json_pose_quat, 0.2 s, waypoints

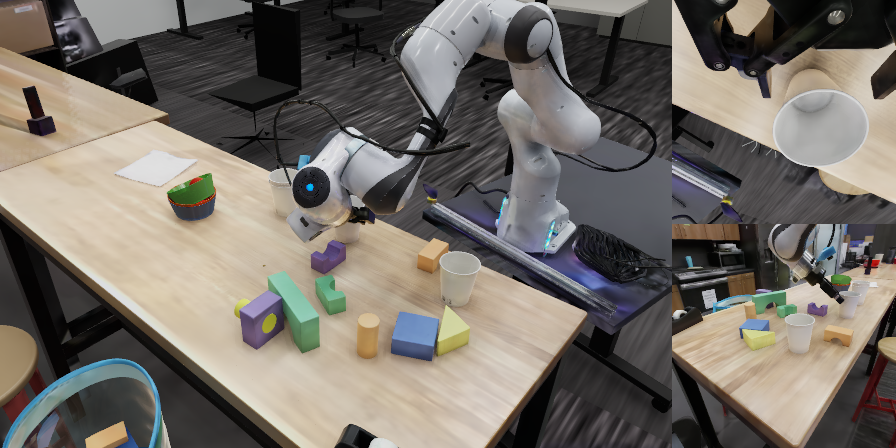R 475 -165 70, -60 -47 -64, 64 -77 -3, 89. Camera 1161 683 745, -52 -67 -53, -79 62 0
{"arm": {"position": [0.475, -0.165, 0.070], "rotation": [0.131, 0.851, 0.312, -0.402], "gripper": 0.089}}

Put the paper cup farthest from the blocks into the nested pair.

{"arm": {"position": [0.463, -0.174, 0.059], "rotation": [0.139, 0.859, 0.309, -0.384]}}
